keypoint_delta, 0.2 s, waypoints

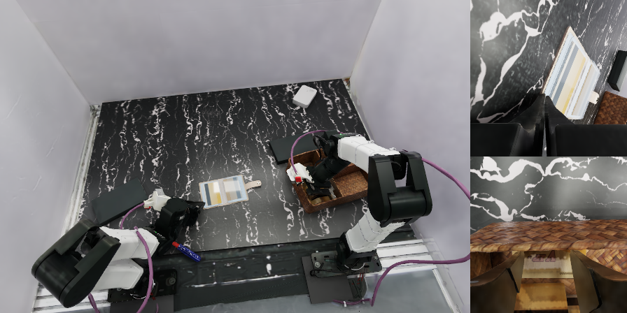R 227 857 403, -53 83 -18, -31 1 95, 51. L -141 876 368, 18 57 80, 37 -80 48, 0. Camera 891, -2 84 54, 100 2 0

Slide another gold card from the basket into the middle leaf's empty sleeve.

R500514504502501498499499506 L499505497497510494497509492
